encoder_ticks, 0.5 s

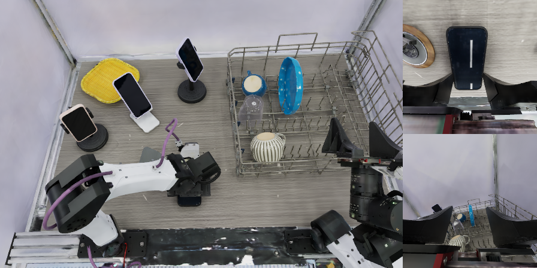R joints 27 1 28 4 29 -3, 177 -308 373, 89 -9 44, 1 -98 -21, 87. L joints -61 91 49 -37 -20 -58, 161 79 25, 38 1 -92, 0 -100 -1, 76. Camera -161 16 945, 50 2 -87, -1 -100 -3
2357,2059,2365,2088,2383,2019,87,1359,3086,2609,1627,1822,1387,76

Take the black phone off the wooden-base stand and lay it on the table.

2357,2059,2365,2088,2383,2019,87,1359,3079,2606,1628,1821,1387,87
